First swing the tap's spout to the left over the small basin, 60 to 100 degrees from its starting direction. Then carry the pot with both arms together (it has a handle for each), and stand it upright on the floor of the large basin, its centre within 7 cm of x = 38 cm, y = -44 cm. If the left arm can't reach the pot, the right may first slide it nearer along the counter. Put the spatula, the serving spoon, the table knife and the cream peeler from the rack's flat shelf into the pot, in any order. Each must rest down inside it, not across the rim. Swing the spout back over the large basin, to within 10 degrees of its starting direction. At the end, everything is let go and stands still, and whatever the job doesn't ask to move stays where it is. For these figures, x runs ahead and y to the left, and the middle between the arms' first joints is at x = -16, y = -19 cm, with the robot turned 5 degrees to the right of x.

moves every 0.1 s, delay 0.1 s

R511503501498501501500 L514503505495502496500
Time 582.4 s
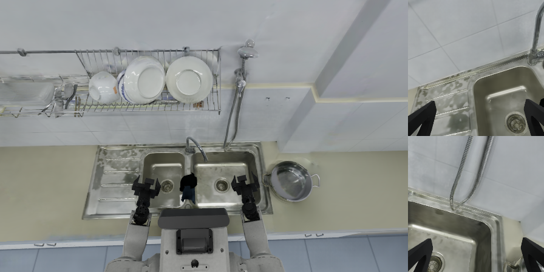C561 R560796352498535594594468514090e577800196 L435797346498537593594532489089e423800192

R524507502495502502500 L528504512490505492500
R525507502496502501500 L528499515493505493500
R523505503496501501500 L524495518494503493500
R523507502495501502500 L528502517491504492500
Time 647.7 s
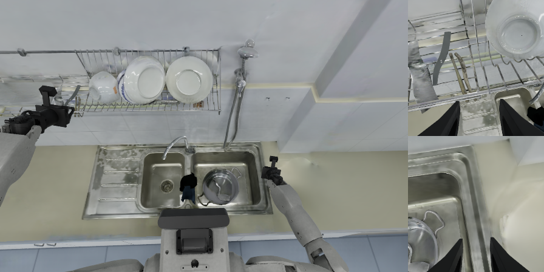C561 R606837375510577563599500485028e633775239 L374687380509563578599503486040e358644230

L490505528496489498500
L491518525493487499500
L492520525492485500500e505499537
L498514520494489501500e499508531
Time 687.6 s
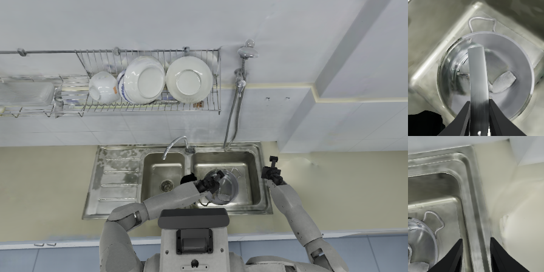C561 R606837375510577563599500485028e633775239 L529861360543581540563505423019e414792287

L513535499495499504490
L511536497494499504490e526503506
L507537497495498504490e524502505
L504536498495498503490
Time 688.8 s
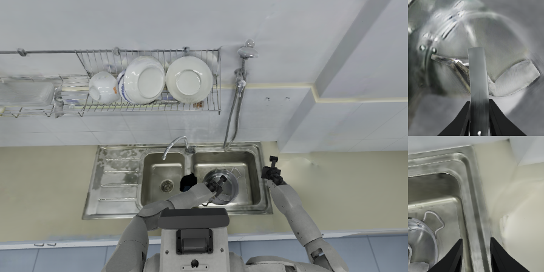C561 R606837375510577563599500485028e633775239 L533904362528592527569500428019e448795290

L503533496498500501490
L503539495
L503538495
L505522494499500500514
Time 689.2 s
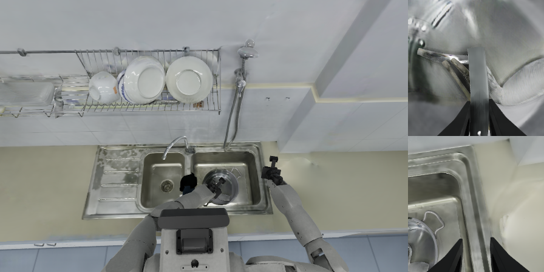C561 R606837375510577563599500485028e633775239 L532917363527593526569500428019e461794289

L507509494499500500512e526497492
L506502495499500500510
L501502496
L498503496
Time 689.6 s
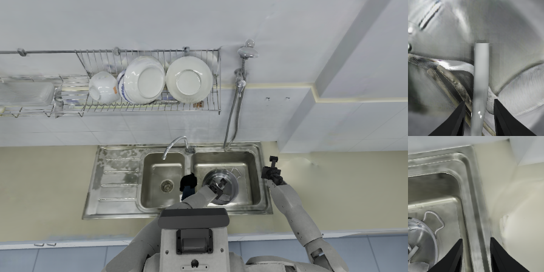C561 R606837375510577563599500485028e633775239 L535919362527592526569500428029e471793287

L497504496
L498479496500500499500
L498454497501500498500
L496433499503501496500e404511506
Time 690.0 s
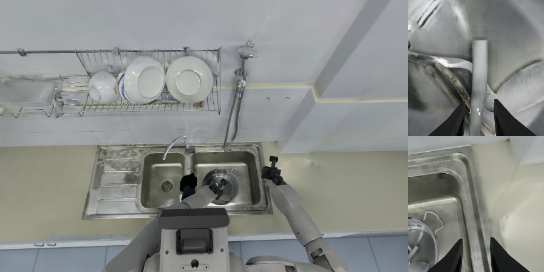C561 R606837375510577563599500485028e633775239 L537916360528592526569499428029e464794287

L490421502504501496500e404507504
L488411503506501494500e406504500
L490428500505501494500e428502499
L491424499506501493500e432499497
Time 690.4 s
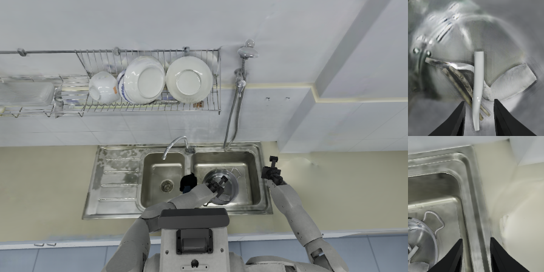C561 R606837375510577563599500485028e633775239 L536900362531591529569500428029e445796288

L489423499507501492500e437497495
L487426500507501492500e443495495
L481431499506501492500e446493494
L476441498506501493500
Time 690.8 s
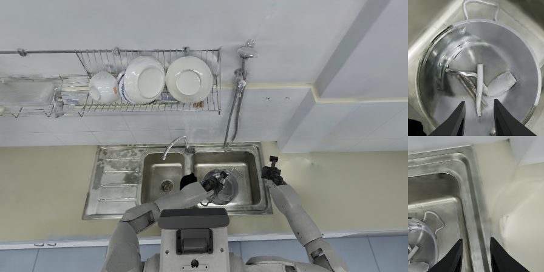C561 R606837375510577563599500485028e633775239 L533867362542582538568499426029e422795286

L469451496505501496500
L463455495504501499500
L457458495504501500505
L455457496505501500505
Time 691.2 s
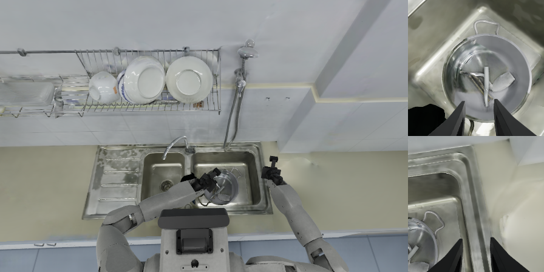C561 R606837375510577563599500485028e633775239 L523850360546578542567501425030e406791283

L450462495504501501505
L448465495504501501500
L447465496504501501500e447467492
L448464495504501500500e448464491
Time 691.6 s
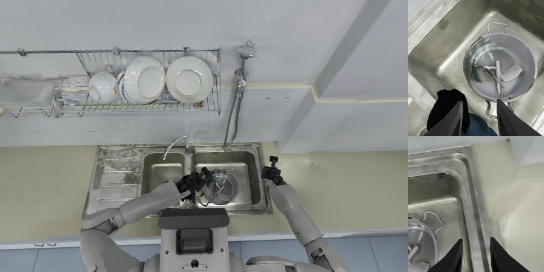C561 R606837375510577563599500485028e633775239 L505835358546576546566506425034e387782278

L448461496504501500505
L446457498505500500505
L445457497505500500505e451457481
L444459495505501500500e452453478
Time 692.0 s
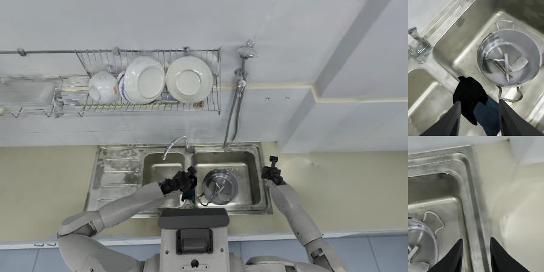C561 R606837375510577563599500485028e633775239 L485820355547573549565510424039e368768271

L443458495505501501500e454450474
L441455495505501501500e455447470
L439453495505501501505e456443466
L438452494505501500505e458438462
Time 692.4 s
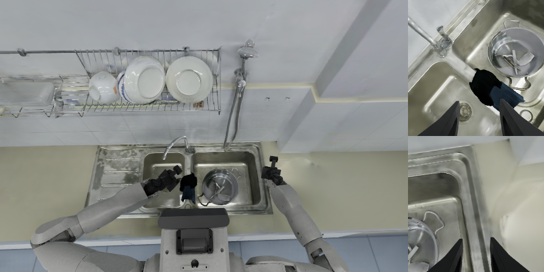C561 R606837375510577563599500485028e633775239 L470809353548571552563513424041e356754264

L439454493505500500500e462437461
L452464494504500501500e472450468
L453464495504500501500e475449467
L466474496503500501500e483462476
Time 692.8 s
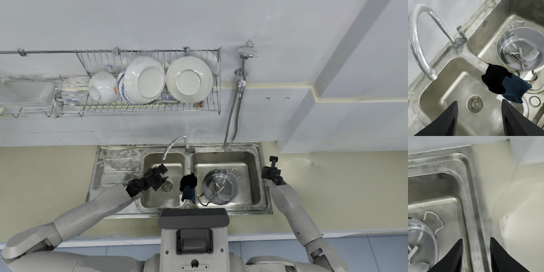C561 R606837375510577563599500485028e633775239 L454796351548568555563516424044e346738254

L466476496503500501508e486461475
L478482496502501500508
L473476497502501500505
L477480500
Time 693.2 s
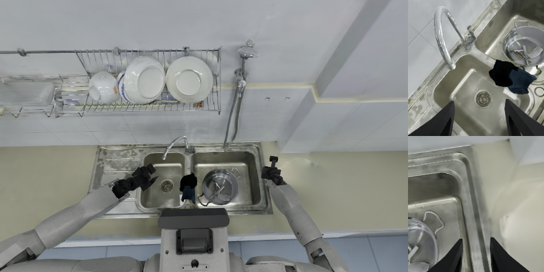C561 R606837375510577563599500485028e633775239 L442786349549566556562519424051e340724245

L487488501
L496496501
L503499499
L502499499
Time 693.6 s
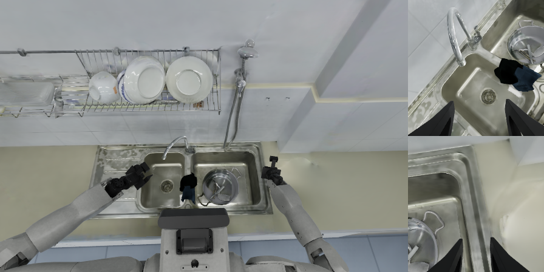C561 R606837375510577563599500485028e633775239 L437783349548566557562520424051e339719242

L502499499
L502499499
L502499499
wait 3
L485485500502500500500
L483483500
L468474501503499502500
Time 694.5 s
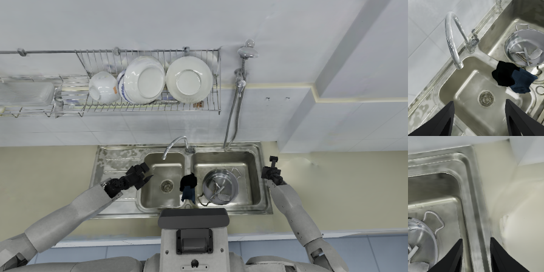C561 R606837375510577563599500485028e633775239 L437781348550565557561519423051e339717240

L476480503503499501500
L469471503503499501500
L462462503503499500500
L456452506502495500500
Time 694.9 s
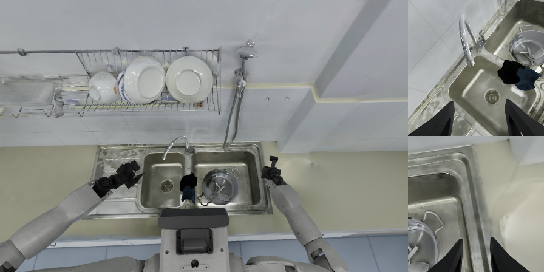C561 R606837375510577563599500485028e633775239 L429771347551563558561521424051e338706233

L453449509501489500500
L458449509500488499500
L461450508499489498500
L463448511499490498500e506473480
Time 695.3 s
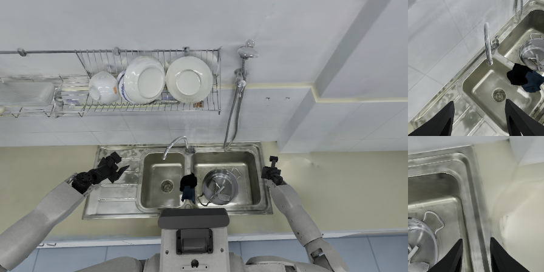C561 R606837375510577563599500485028e633775239 L412749350546561565572518433051e340691221

L463446513500489499500e506477483
L465448512499489499500
L467454510497489498500
L469446513499490498500
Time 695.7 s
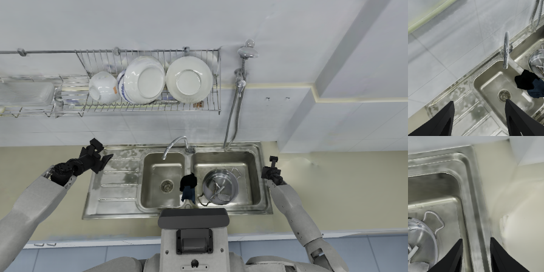C561 R606837375510577563599500485028e633775239 L400729354538562569581513444051e342685216

L469443514500490498500
L467448514499489497500
L466451515499489497500
L463455519499488497500e500491510
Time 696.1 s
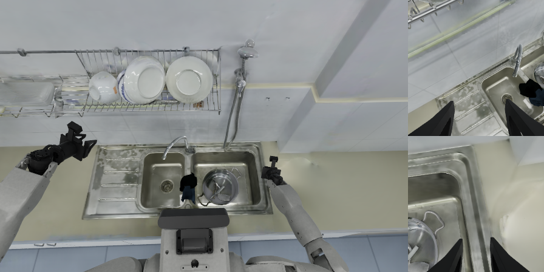C561 R606837375510577563599500485028e633775239 L388707359530561573589509455051e342683216

L461459522499487497500e500489515
L461474523497488498500
L462489522496489499500
L472496520496491498500e501492516
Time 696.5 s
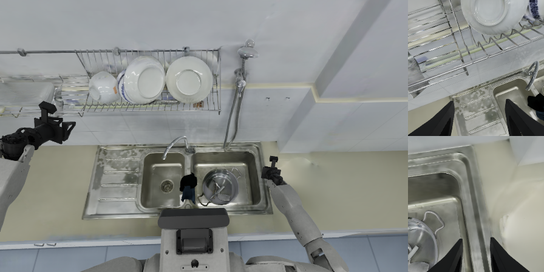C561 R606837375510577563599500485028e633775239 L372690367519560578595507471051e341682221

L475497520497492498500e502485515
L468495522497490498500e503482516
L460493526498488499500e503483518
L457497529497487499500e504483522
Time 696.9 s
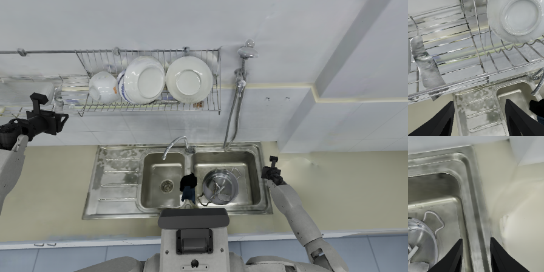C561 R606837375510577563599500485028e633775239 L367688373516561578597504477051e341680226

L459501531496486498500e506478525
L458502532496486498500e509471525
L461506537494481499500e514458531
L464510542492476499500e522444539
